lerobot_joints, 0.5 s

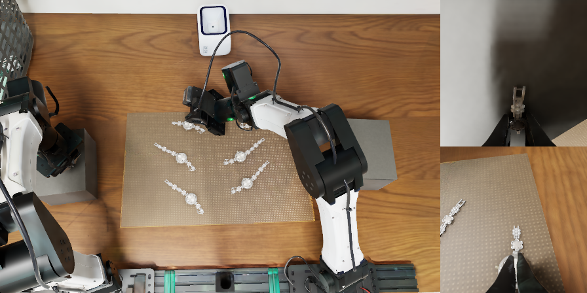R joints 25 128 78 -5 -45 -44, 399 70 37, 7 81 -58, 100 -9 -1, 2. L joints 18 92 67 -66 1 -32, 260 337 111, 0 -1 -100, 78 -63 0, 11. Camera -8 32 903, 36 -4 -93, -3 -100 3
{"right_j1.pos": 25.0, "right_j2.pos": 128.0, "right_j3.pos": 78.0, "right_j4.pos": -4.9, "right_j5.pos": -45.3, "right_j6.pos": -44.2, "right_grip.pos": 2, "left_j1.pos": 18.4, "left_j2.pos": 92.2, "left_j3.pos": 67.5, "left_j4.pos": -65.7, "left_j5.pos": 0.5, "left_j6.pos": -32.1, "left_grip.pos": 12}

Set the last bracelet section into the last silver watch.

{"right_j1.pos": 25.0, "right_j2.pos": 128.0, "right_j3.pos": 78.0, "right_j4.pos": -4.9, "right_j5.pos": -45.3, "right_j6.pos": -44.2, "right_grip.pos": 2, "left_j1.pos": 18.7, "left_j2.pos": 92.7, "left_j3.pos": 71.3, "left_j4.pos": -69.5, "left_j5.pos": 0.4, "left_j6.pos": -31.8, "left_grip.pos": 6}
